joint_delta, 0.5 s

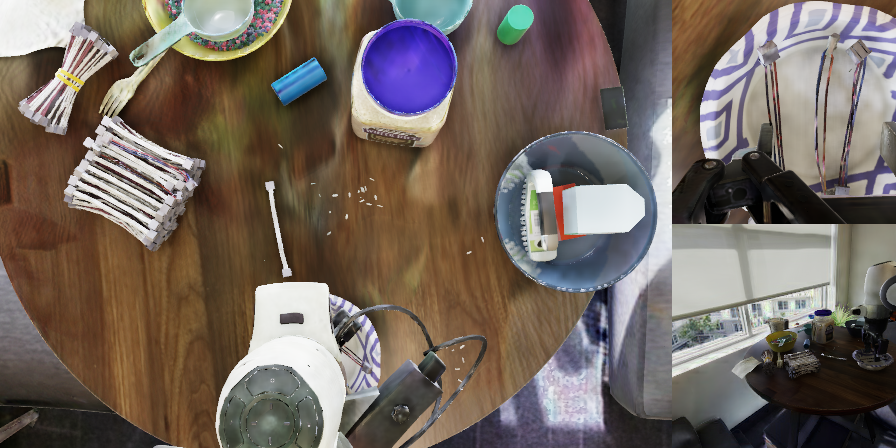R joints -10 -4 9 -130 -2 124 -48, 502 -15 40, -2 -2 -100, -75 67 0, 68. Camera 614 -64 852, 5 3 -100, 0 -100 -3

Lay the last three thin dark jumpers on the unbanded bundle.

R499496495493514513476499
